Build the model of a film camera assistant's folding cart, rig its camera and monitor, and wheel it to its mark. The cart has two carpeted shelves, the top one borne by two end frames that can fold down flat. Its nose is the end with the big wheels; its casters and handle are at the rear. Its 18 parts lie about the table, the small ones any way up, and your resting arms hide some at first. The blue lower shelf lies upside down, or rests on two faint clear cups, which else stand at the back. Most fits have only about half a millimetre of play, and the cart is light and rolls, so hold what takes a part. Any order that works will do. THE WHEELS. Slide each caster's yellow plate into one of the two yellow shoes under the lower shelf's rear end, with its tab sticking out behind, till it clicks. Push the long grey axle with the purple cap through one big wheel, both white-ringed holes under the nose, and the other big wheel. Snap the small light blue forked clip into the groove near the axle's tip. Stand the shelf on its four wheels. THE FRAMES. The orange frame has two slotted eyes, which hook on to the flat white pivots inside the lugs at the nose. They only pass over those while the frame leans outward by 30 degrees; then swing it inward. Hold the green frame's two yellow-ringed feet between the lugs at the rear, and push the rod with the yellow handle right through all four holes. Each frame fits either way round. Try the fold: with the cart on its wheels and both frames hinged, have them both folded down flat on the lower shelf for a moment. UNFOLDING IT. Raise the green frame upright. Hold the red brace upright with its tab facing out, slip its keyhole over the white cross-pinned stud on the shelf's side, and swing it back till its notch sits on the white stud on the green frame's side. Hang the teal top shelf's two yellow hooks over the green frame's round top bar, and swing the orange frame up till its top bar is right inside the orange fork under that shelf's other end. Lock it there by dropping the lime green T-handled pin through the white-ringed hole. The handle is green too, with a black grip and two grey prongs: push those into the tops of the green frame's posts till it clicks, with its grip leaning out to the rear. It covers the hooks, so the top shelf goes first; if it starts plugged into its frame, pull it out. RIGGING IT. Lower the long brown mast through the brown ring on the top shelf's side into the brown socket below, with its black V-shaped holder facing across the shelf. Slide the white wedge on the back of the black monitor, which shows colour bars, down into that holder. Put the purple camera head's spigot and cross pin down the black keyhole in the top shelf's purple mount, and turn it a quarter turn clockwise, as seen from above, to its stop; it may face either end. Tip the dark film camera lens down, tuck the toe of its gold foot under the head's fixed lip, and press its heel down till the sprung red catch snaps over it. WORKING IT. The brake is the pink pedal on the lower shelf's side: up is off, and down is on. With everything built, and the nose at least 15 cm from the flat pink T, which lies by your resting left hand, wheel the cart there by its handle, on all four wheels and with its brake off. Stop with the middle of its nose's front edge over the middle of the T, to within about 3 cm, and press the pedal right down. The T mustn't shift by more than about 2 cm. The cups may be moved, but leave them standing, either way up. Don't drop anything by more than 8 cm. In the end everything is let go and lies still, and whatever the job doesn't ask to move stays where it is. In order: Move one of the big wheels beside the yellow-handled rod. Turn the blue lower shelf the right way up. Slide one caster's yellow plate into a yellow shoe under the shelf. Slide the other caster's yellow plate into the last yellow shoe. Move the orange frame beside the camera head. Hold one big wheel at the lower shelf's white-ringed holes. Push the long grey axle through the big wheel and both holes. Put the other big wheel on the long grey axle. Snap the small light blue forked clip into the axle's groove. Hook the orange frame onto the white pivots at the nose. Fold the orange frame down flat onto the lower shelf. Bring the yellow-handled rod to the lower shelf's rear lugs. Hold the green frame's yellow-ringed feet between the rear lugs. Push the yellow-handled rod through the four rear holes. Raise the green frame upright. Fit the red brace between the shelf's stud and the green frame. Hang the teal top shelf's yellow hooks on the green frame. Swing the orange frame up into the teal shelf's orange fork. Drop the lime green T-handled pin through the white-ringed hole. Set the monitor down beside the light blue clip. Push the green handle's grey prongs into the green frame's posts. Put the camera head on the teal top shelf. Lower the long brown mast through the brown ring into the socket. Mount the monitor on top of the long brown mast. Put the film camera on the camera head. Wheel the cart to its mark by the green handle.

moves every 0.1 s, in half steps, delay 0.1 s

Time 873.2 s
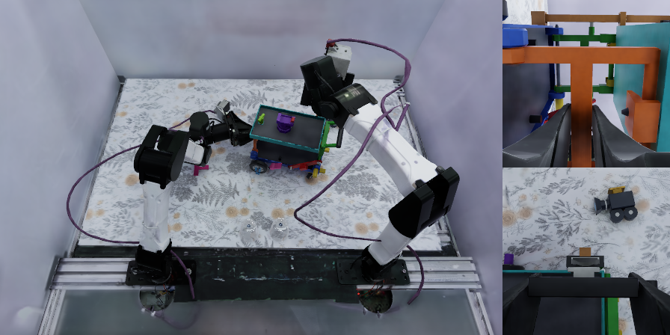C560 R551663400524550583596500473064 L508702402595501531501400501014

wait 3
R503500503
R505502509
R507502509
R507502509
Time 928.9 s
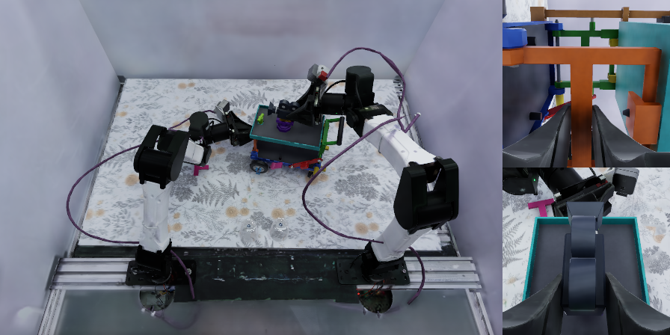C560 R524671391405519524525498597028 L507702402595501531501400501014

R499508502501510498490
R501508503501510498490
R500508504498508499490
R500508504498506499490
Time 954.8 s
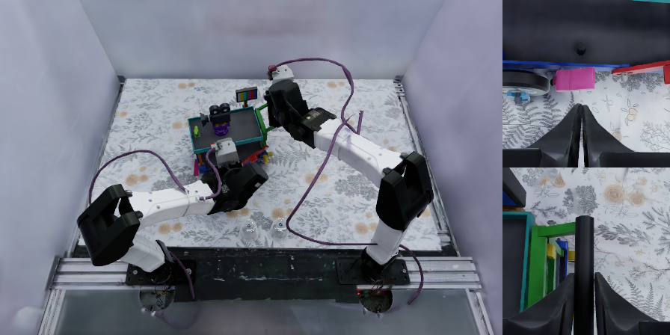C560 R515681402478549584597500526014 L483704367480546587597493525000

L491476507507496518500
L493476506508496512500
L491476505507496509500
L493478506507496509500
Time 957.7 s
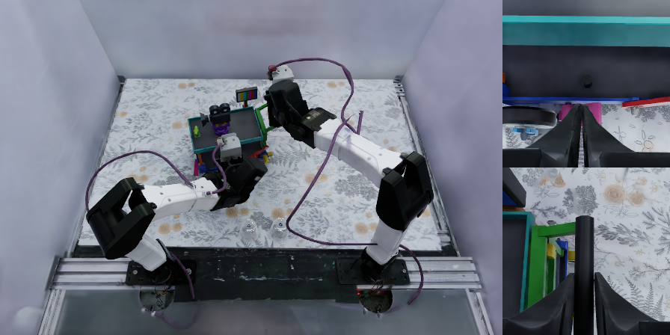C560 R515681402478549584597500526014 L482705374476539589597501526000

L497518501494502498500
L500512500
L502506501
hold
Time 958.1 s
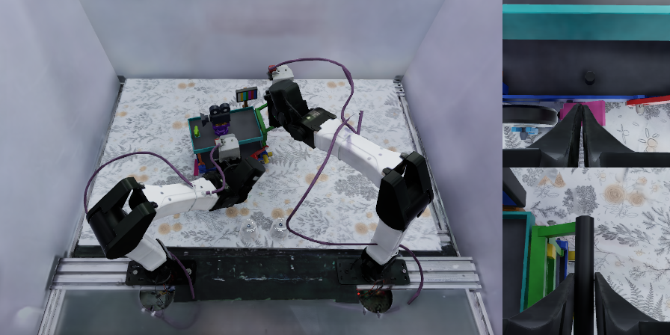C560 R515681402478549584597500526014 L481708374477541588597500525000

hold
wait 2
L502504501
L508510501
L514514504
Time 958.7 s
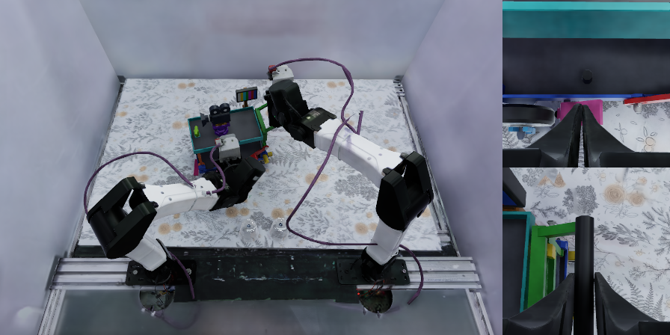C560 R515681402478549584597500526014 L482709374478542588597501525000

L518512503
L520510504
L522506505504500495500
L519508502
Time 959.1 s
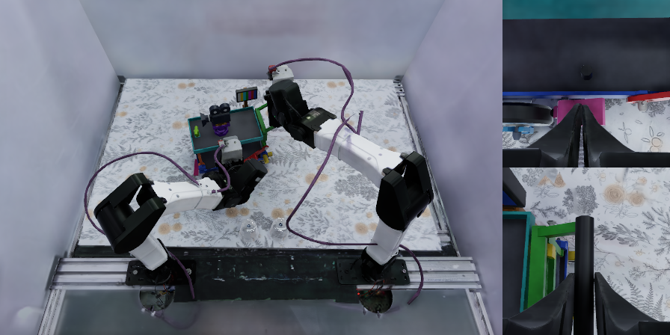C560 R515681402478549584597500526014 L482712375476542587597503525000

L515510500502500496500
L513514495
L512518492496502498500
L511522490494504499500
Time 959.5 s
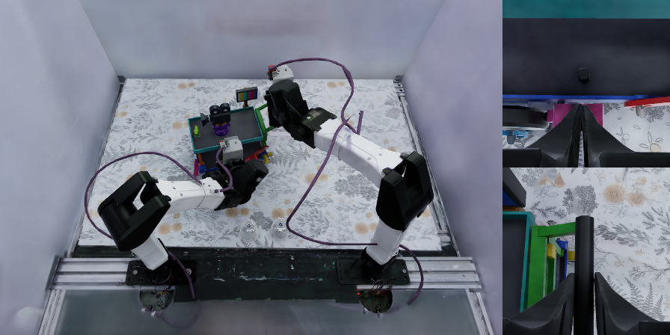C560 R515681402478549584597500526014 L482712375475541588596503526000

L510528487491504500500
L509532484491506500500
L507534483490506502500
L508532482490506502500
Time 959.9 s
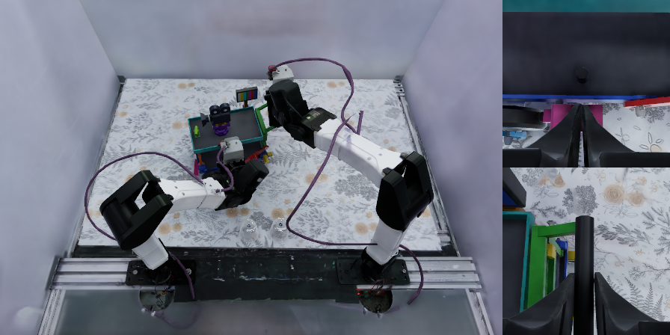C560 R515681402478549584597500526014 L482714376475541588596503526000

L507528483490506502500
L507528483490506502500
L507528483490506502500
L508528482490506502500
L508528482488506502500
L505526483490504502500
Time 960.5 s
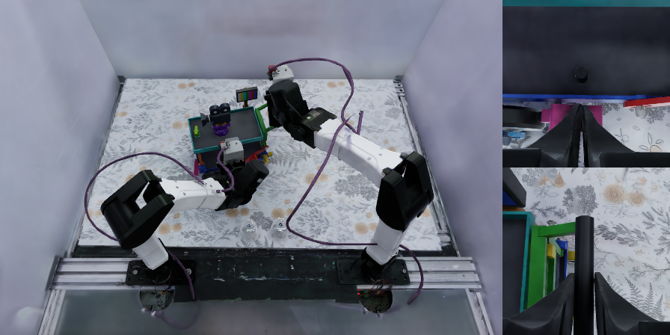C560 R515681402478549584597500526014 L482714376475540588596503527000

L505526483488506502500
L505526485488506503500
L505526485488506503500
L505526485488506503500
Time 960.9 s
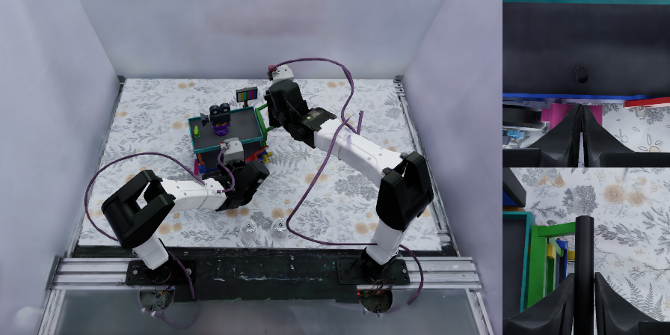C560 R515681402478549584597500526014 L482714376474540588596502528000

L505526485488506503500
L505526485488508503500
L505526485488508503500
L505526485488508503500
L505526485488508503500
L504516486490506502500
L505508489491506500500
L507498490494506499500
L506488492496504498500
L507476490497504497500
L508464486
L507452473
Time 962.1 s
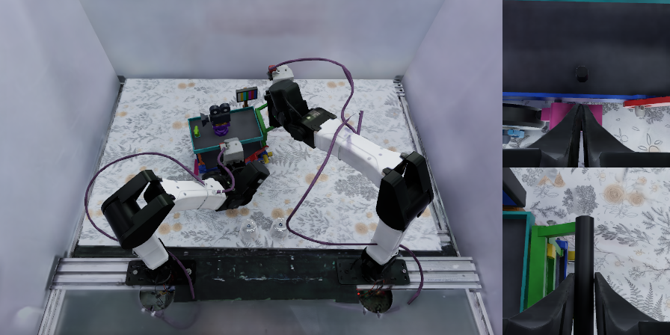C560 R515681402478549584597500526014 L483714375475541588596502527000

L509438465
L506430466504500495500
L505420474509496493500
L501424492513492490500
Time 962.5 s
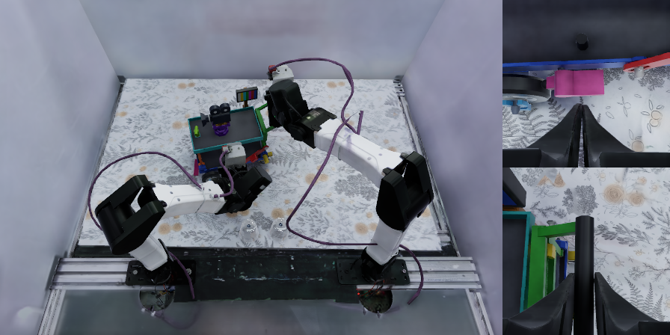C560 R515681402478549584597500526014 L484712368478546586597506522000

L498434504515492491500
L497440512517490492500
L498442514517492492500
L500442515517492490500
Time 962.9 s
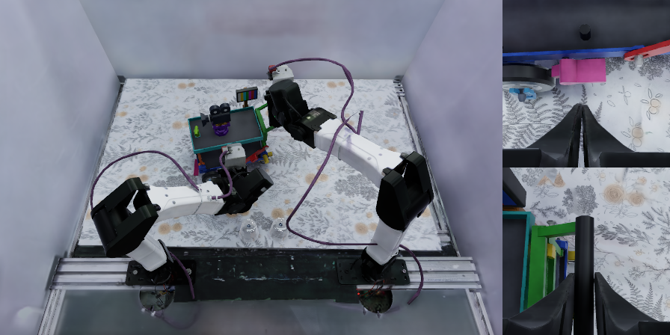C560 R515681402478549584597500526014 L484711366478547585597506522000

L502440516519492491500
L502444516517492490500
L501458513515494496500
L497480507509496500500
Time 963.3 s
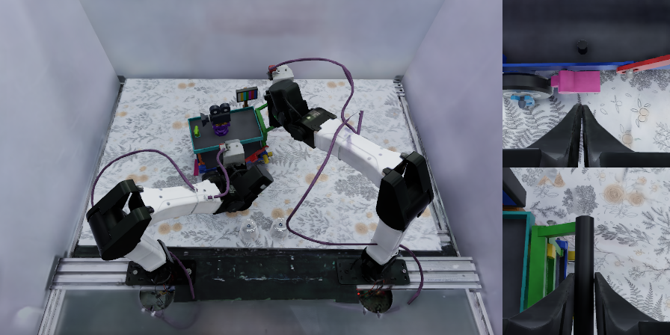C560 R515681402478549584597500526014 L485704368478543588597499524000

L495498502
hold
L500504500
L501506498
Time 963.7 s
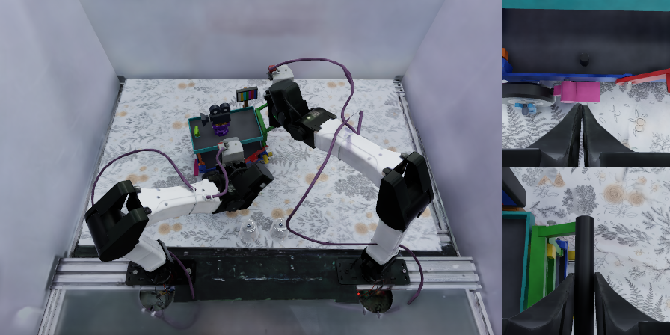C560 R515681402478549584597500526014 L484703368476541588597500526000

L501506498
L501506498
L501506498
L501506498
L499506497
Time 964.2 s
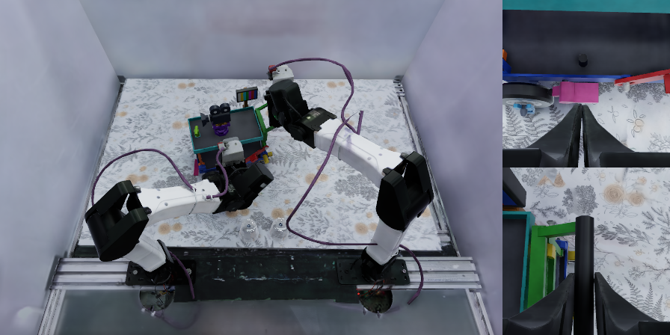C560 R515681402478549584597500526014 L484703368477540588597499526000

L499506497
L499506497
L499506497
L498506499
L498504499
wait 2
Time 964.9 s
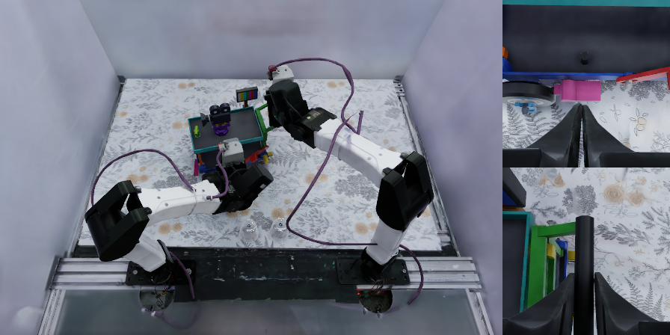C560 R515681402478549584597500526014 L484703368477541588597500526000

hold
R500500500500500500521
R500500500500500500521
R500500500500500500519
R491484511508502508500
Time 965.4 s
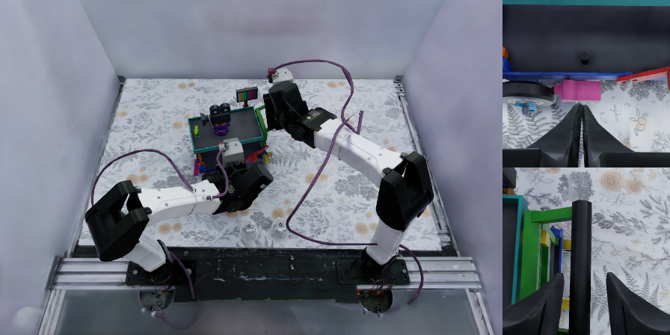C560 R517685400480555581596497526033 L484703368477541588597500525000

R489478515511502509500
R488478517511502509500
R489478515511502509500
R490482513509502508500
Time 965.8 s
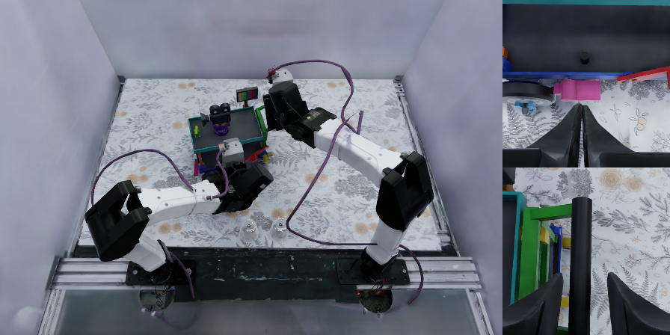C560 R516684401479553582597498526033 L484704368477541588597500525000

R493486510507502505500
R498492506
hold
hold
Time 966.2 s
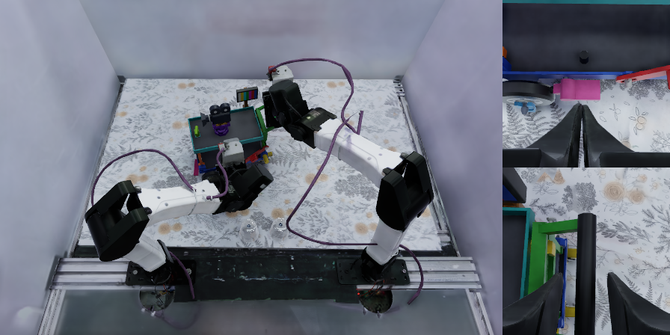C560 R515682402477550584597500526033 L484704368477541588597500525000

hold
hold
hold
R501490494 L505488489
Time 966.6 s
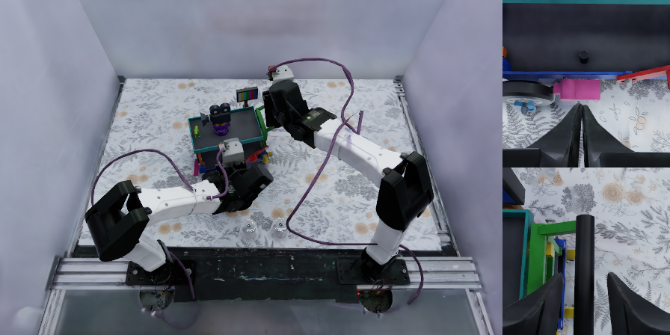C560 R515682402478550584597500525033 L484704368477541588597500525000

R503478488 L506476476
R505454478 L510462463
R507432468 L512446453
R504410465 L503444458503494497500
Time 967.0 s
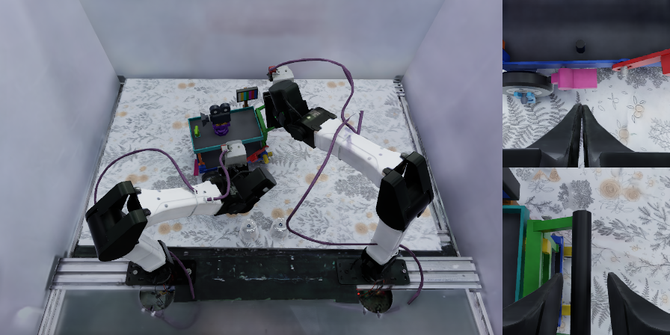C560 R516681401480552583597498525033 L487702363480543588598501522000

R505402463502498505500 L491450466504492500500
R510410463502500505500 L482462477506490502500
R513424464 L479468482506492502500
R511444470 L483470488506492501500
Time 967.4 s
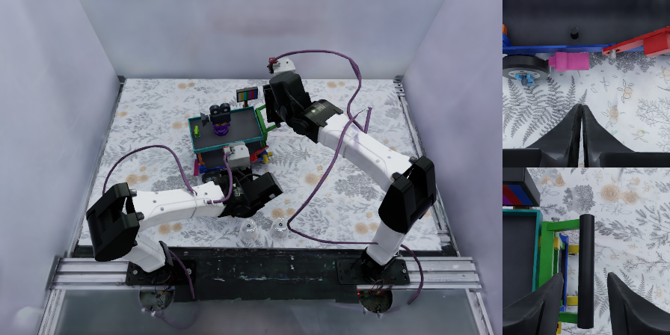C560 R516671399479551584597499525033 L488698359479544587597501523000

R507450473 L487474494506494501500
R507452475 L490474498509494500500
R506448476 L491476500509496500500
R506446476504498506500 L493476501509496500500
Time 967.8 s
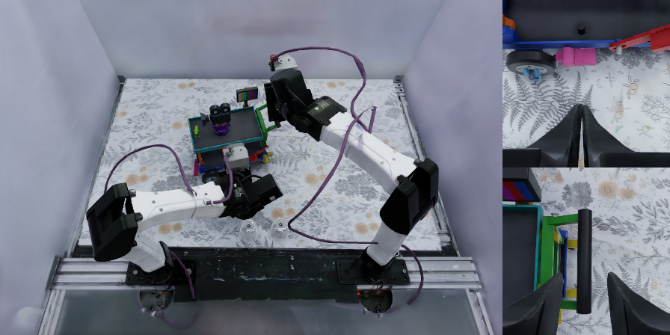C560 R517669397480552583597498525033 L487697358478545587597502523000

R506446476504498506500 L492476503509496500500
R506444476504498506500 L495478502509496500500
R505446478504498506500 L497482503507496499500
R502450479504500506500 L497490501
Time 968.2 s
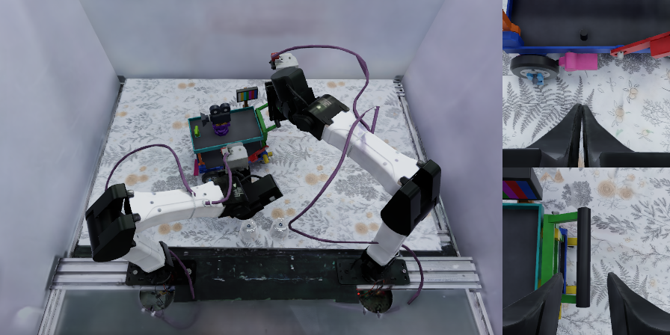C560 R517667396479552583597498525033 L487694358477542588597501525000

R503458482504500506500
R503460482
R503462484504498506500
R505460485505498504500
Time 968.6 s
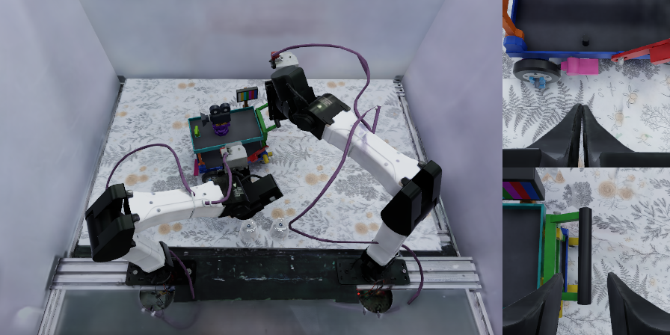C560 R517666395480552583597498525033 L486694358476541588597500526000

R504462486505498504500
R500472491
R500490496
R498508499
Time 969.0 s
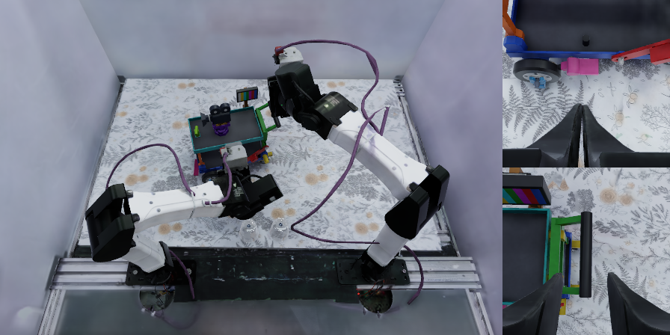C560 R517660393477548584597500526033 L486694358476541588597500526000

R499514502
R499514502
R497512503
R497512503
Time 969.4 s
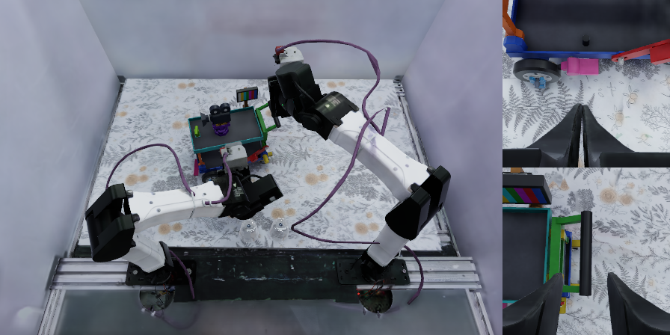C560 R518660393478549584597500526033 L486694358476541588597500526000

R497510503
R497510503
R497510503
R497510503
R499508502
R499506502
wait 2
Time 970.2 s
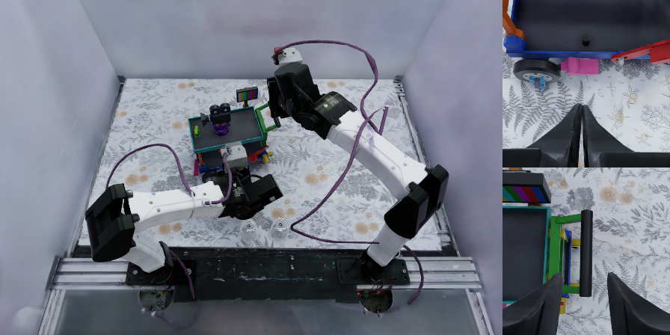C560 R517661394478550584597499526033 L486694358476541588597500526000

hold
hold
hold
hold
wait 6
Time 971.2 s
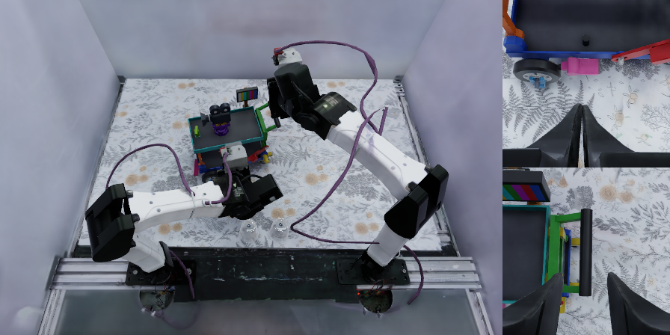C560 R517662393478550584597499526033 L486694358476541588597500526000

done
